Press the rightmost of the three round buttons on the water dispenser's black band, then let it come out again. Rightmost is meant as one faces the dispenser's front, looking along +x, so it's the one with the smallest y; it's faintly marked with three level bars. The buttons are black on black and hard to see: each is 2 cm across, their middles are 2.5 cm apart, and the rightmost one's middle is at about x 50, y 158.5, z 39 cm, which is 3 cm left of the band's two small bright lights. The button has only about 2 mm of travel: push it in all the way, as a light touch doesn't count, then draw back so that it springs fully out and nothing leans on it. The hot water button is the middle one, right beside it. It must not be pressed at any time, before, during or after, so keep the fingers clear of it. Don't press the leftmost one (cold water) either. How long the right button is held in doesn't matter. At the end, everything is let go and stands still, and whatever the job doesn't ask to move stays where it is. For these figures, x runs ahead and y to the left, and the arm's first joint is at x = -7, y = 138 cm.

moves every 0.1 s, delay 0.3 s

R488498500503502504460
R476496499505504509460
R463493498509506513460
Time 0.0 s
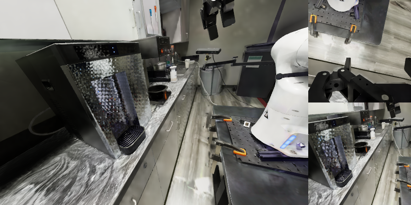C528 R547501329522594472481476405088e647441318

R457490497511508516460
R466490497509507513460
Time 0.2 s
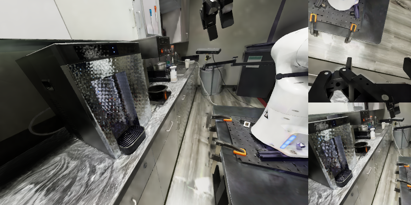C528 R545501329518595473481477405074e647441318

R465488498509508514460
R462488500510509516460
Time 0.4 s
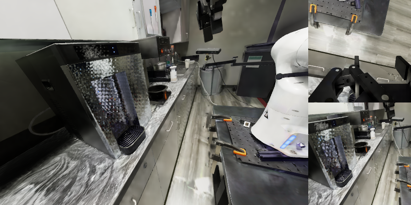C528 R538501329510597478480480404053e647441317

R468490501509508514468
R467490502510508514478
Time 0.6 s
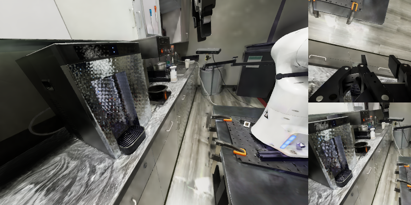C528 R533500328503598481479483404033e647441317

R464491503511509515489
R471493505510508513500
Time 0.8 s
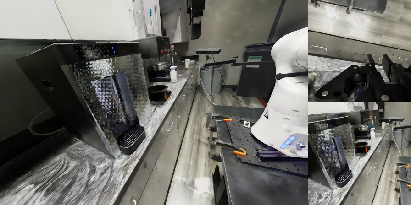C528 R526498327495599485477485404012e647442316

R468493505511508513500
R465492505512509515500
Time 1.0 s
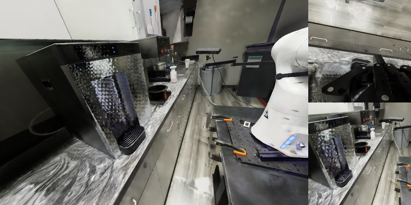C528 R520496327487599489474486404000e647442315

R471493506510508513500
R468493505511509514500
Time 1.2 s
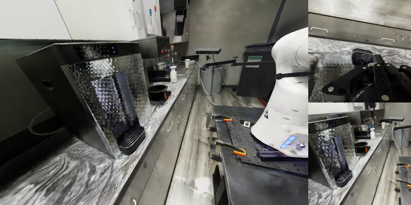C528 R515495326480598494472488405000e647442313

R464492506512509515500
R470493506510508513500
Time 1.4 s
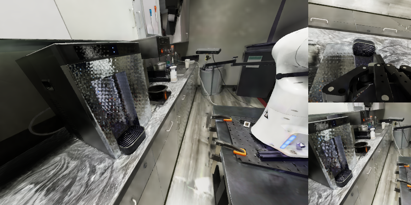C528 R509494326473596499470491405000e647442312

R467493505510508513500
R462492506511509515500
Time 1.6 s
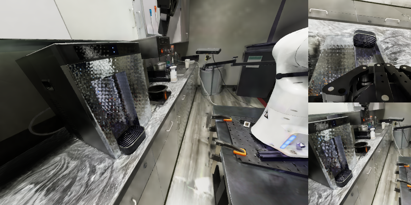C528 R504493326466594505467493406000e646442310

R467494506510508512500
R466495505510508512500
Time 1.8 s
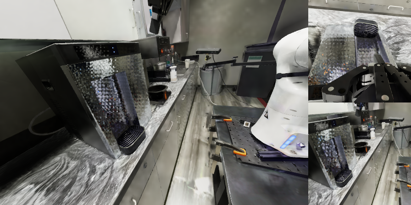C528 R500492326460591510464494407000e645442309

R467494505509507511500
R472494505508507510500
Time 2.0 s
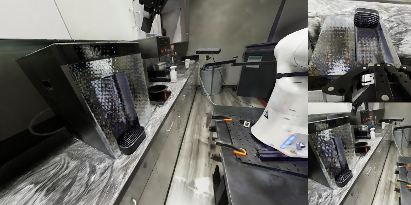C528 R494490326453587516461496408000e644442307

R475495505507506509500
R478494505506505508500
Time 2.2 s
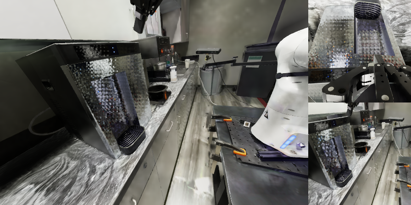C528 R489490326449583521459497409000e642442305

R480494505506505508500
R485495505505504506500
